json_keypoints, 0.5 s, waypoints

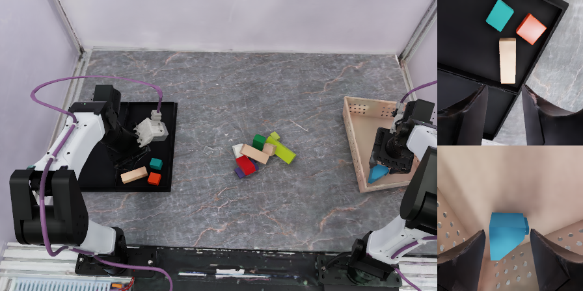R 285 -406 43, 32 -10 -94, -29 -96 1, 50. L 250 291 99, 14 -30 -94, -91 -41 -1, 35. Camera -184 24 955, 50 3 -87, 4 -100 -1
{"right": {"points": [246.8, -393.9, 155.7, 295.4, -372.8, 42.4, 274.8, -440.1, 42.9]}, "left": {"points": [233.6, 327.0, 212.7, 225.0, 280.0, 99.2, 275.5, 302.6, 99.5]}}

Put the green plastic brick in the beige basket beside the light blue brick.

{"right": {"points": [258.9, -341.3, 220.6, 298.8, -311.0, 105.9, 295.2, -382.0, 108.0]}, "left": {"points": [233.8, 327.0, 212.8, 224.7, 280.4, 99.1, 275.9, 302.9, 99.5]}}
